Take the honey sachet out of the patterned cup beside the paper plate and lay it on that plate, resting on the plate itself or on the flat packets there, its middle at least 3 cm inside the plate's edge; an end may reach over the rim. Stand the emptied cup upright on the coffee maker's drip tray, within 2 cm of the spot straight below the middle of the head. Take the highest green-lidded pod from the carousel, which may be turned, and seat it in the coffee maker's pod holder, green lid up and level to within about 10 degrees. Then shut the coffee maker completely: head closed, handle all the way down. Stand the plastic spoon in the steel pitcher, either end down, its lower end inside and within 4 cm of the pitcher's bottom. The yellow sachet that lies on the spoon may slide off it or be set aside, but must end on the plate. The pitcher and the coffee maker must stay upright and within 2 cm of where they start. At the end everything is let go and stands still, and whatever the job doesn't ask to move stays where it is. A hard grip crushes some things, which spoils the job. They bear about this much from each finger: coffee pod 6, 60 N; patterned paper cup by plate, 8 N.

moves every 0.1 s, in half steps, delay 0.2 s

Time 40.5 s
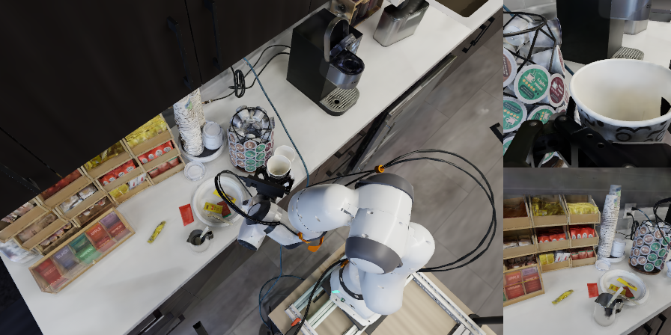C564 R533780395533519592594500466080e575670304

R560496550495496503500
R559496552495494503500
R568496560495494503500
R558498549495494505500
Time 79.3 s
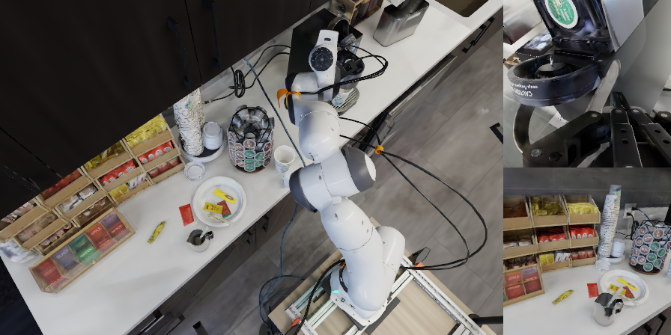C564 R577746501526564573424560475001e554696339

R451460558525498467500
R452462552524498471500
R456462547521496472500
R456460545521496474500
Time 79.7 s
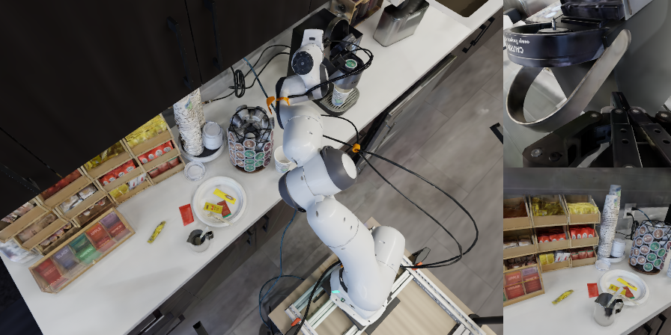C564 R572744508534554577433571479001e548705343

R457462541518496478500
R460464538517496480500
R462466536517496481500
R463466534516496483500
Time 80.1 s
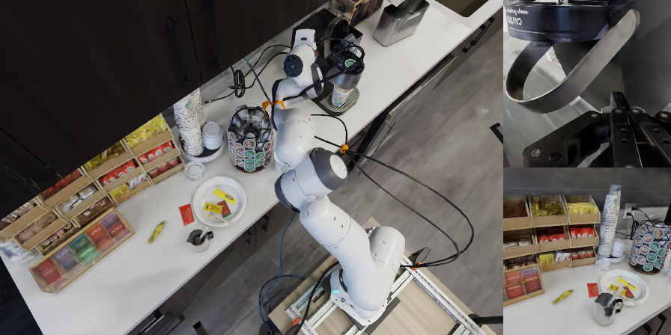C564 R569743511537548579439577482001e545711345

R463468532514496483500
R461468532514494483500
R465470526514496485500
R468472523511496488500
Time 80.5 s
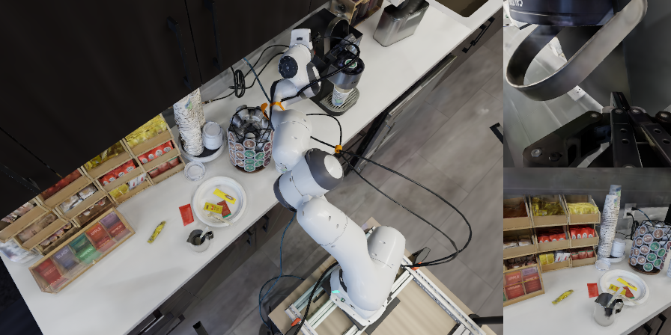C564 R568742514539544581442580484001e544715347

R470474520511496490500
R471474516511496490500
R472474514510496492500
R472474514508496492500
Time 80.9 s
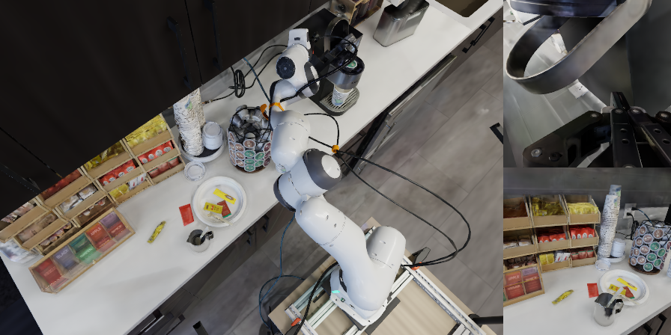C564 R567742515540542581444581485001e544717347

R474480512508496494500
R482486508505496495500
R493494504
hold
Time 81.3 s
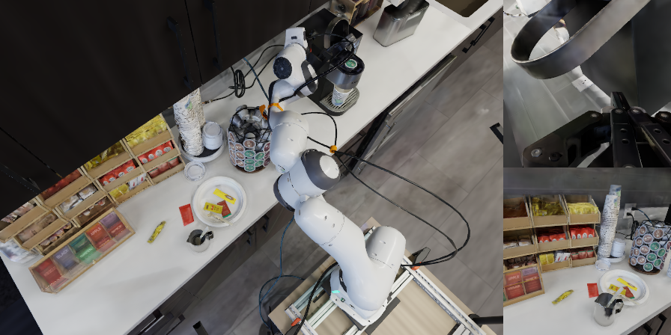C564 R564739516539539583446583487001e544718348

hold
hold
hold
hold
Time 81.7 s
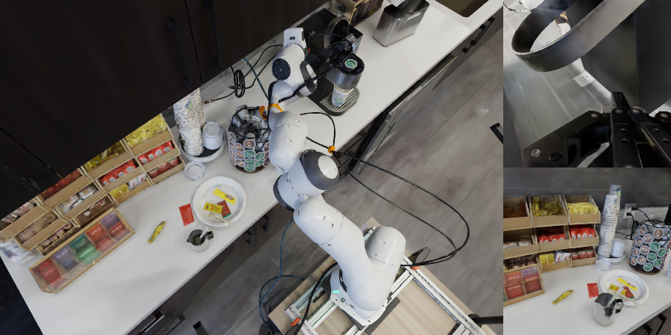C564 R563739517539537584447584487001e543719348

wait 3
R518502521
R537504544
R539506549
R552502550499500504500
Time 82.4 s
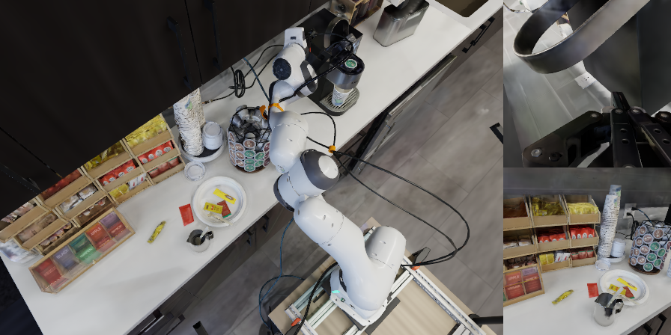C564 R565739518540537584447584488001e545719350

R554498542
R553488511497502512500
R552478482498502518500
R537476466497502522500
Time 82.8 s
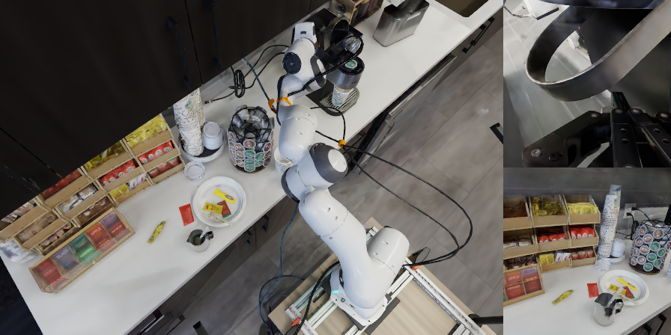C564 R576738524541537583445583490001e551719354

R554472447497506528500
R566480432493508535500
R558496432492508533500
R556514423491508537500
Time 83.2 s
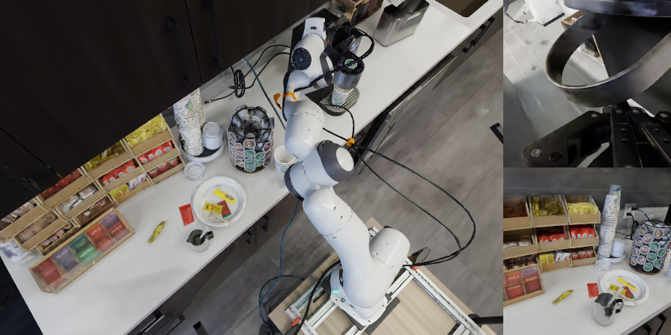C564 R583731521540538583438578494000e553713353

R555526417490508539500
R544532422489506536500
R547544419489506538500
R547552417488506540500
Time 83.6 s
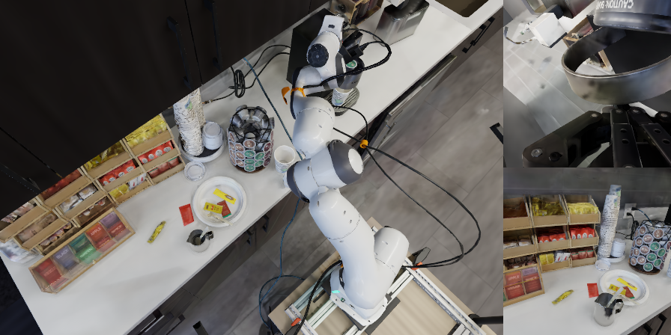C564 R593729513539544581426567498000e555704348

R537552425487506536500
R537564425487506538500
R533572426486508540500
R524568434487506536500
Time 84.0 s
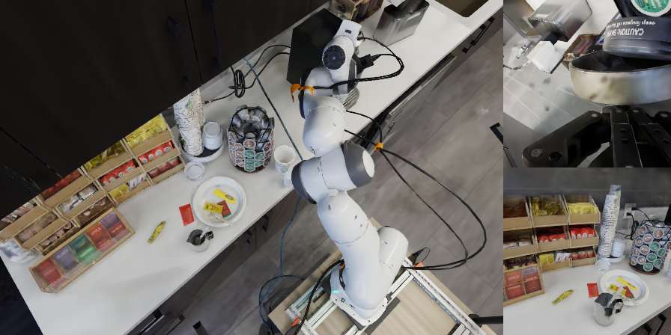C564 R602733505536552577417555502001e559696344

R521568441488506534500
R515568446488506532500
R513568454489506528500
R510566459490504524500
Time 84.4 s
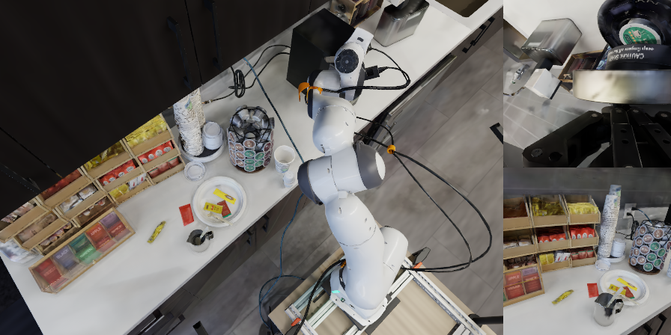C564 R607741499533559573410543505000e562691341

R506562467493502519500
R505558470494500515500
R500544475495498511500
R497532481496498509500
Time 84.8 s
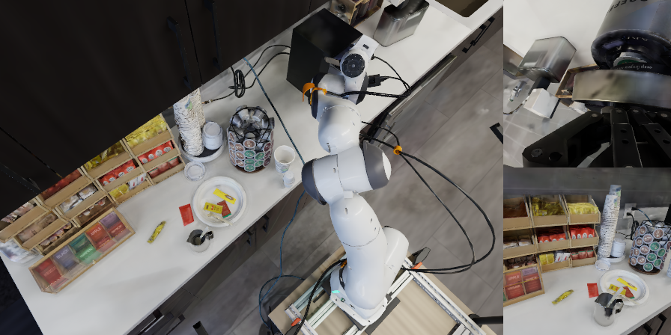C564 R610748495531563571407537507000e564690341

R492486482496498507500
R492448484498496508500
R492424465498496508540
R488414448494496507540
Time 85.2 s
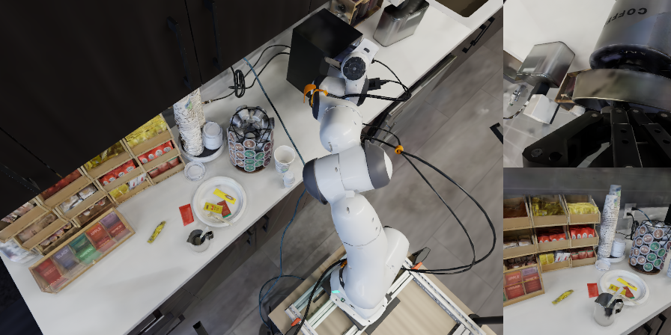C564 R611748495531563571407536507001e565688339

R487424421492496506540
R486440400490498508540
R486476414489498510540
R487508437489498510540
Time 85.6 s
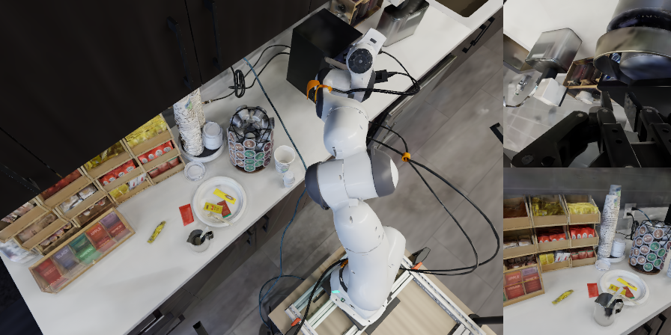C564 R611731489531561573408538508029e565684333

R489526460489498510540
R494526474490498506540
R494520482492498506533
R492514484495498505525
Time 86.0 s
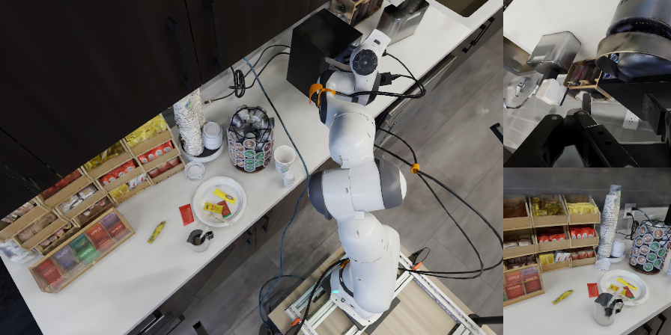C564 R610730483530563572407536507064e566679326

R491508487495498505516
R494504490497498503507
R497502495
hold
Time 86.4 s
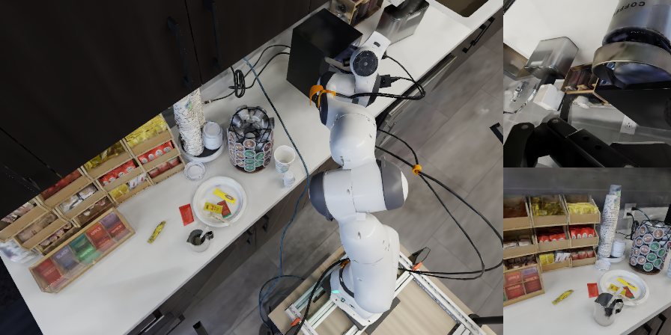C564 R609732481528565570406534506089e567679325

hold
hold
hold
hold
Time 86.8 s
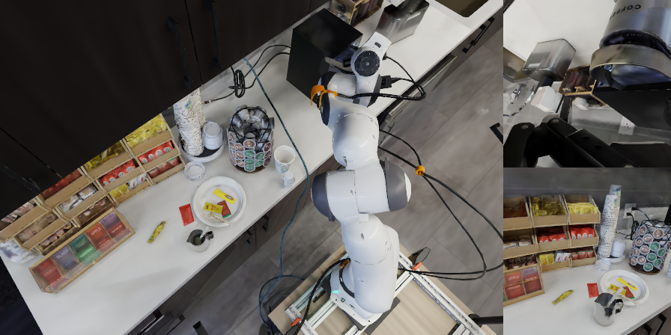C564 R609732481527566570406533505089e567678324

hold
hold
hold
hold
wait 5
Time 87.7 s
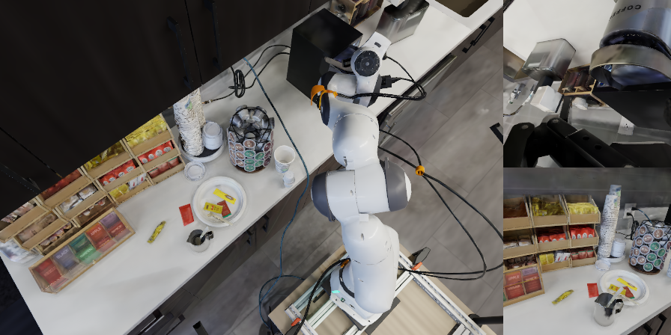C564 R609732481527566570406534505089e567678324

hold
hold
hold
hold
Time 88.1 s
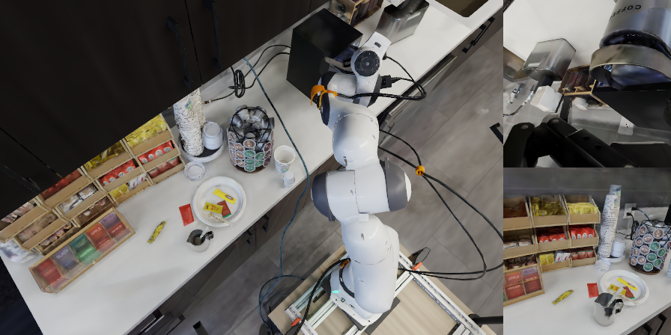C564 R609732481527566570406534505089e567678324

hold
hold
hold
hold
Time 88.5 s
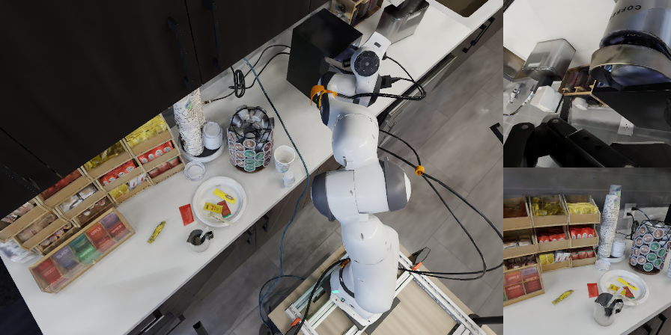C564 R609732481527566570406534505089e567678324

R501496502
hold
hold
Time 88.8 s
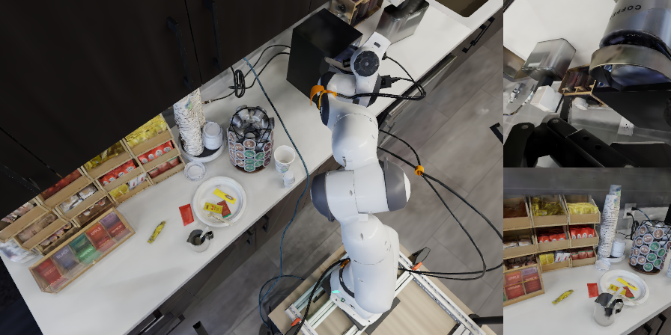C564 R609732481527566570406534505089e567678324

done
